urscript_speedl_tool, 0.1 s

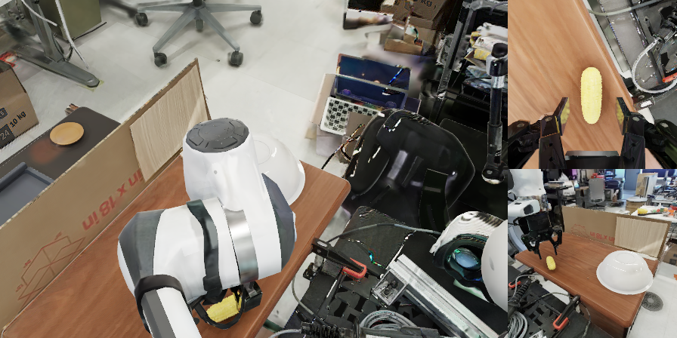R -30 727 417, 3 100 2, 49 0 -87, 56. Camera 790, 0 73 68, 100 0 0

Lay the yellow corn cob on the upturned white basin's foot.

speedl(in_tool([0.000, 0.000, 0.000, 0.00, 0.00, 0.00]), a=5)
rq_move(94)
